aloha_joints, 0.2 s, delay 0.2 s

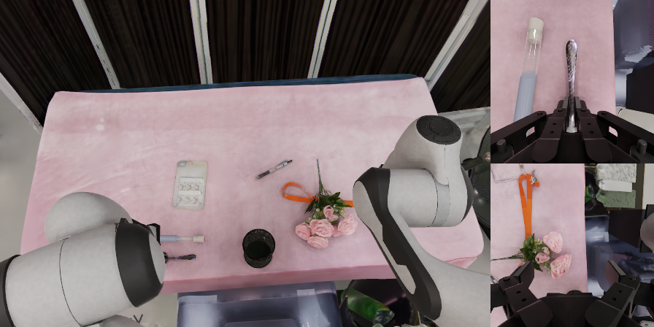R joints 0 -40 -1 -153 0 112 45, 327 -248 293, -3 1 -100, -100 0 3, 85. L joints 2 2 15 -166 -55 153 110, 286 309 23, 4 -36 -93, -100 -9 -1, 6. Camera -13 54 1158, 47 1 -88, 0 -100 -1
[0.030, 0.041, 0.260, -2.891, -0.962, 2.677, 1.916, 0.07, 0.009, -0.692, -0.010, -2.679, 0.001, 1.956, 0.792, 1.00]

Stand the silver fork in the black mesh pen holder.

[0.060, -0.185, 0.262, -2.959, -0.594, 2.622, 1.539, 0.00, 0.009, -0.692, -0.010, -2.679, 0.001, 1.956, 0.792, 1.00]
